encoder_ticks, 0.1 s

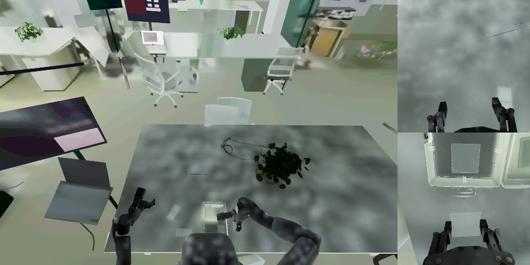R joints 59 49 -89 -96 -4 44 63, 366 -225 80, 0 -1 -100, 100 4 0, 46. L joints 8 26 -20 -116 -9 56 -34, 470 331 240, 78 -22 -58, -27 -96 -1, 72. Camera -62 54 1358, 70 -3 -71, -2 -100 2
2723,2606,1034,955,1997,2552,2761,46,2141,2344,1824,732,1945,2685,1663,72

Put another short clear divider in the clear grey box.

2717,2547,1040,960,2004,2618,2757,40,2141,2344,1824,732,1945,2685,1663,72
